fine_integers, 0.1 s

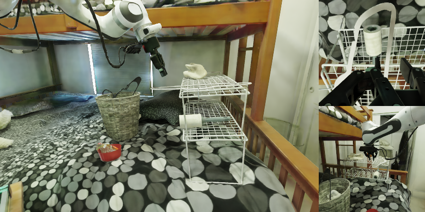R 715 143 412, 28 -31 -91, 75 67 0, 36. Camera 217 -492 503, 57 77 -29, 80 -60 -2
71462,14325,41200,11176,24996,-2437,3604

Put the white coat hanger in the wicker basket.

73322,13550,37591,11062,25052,-1930,3581
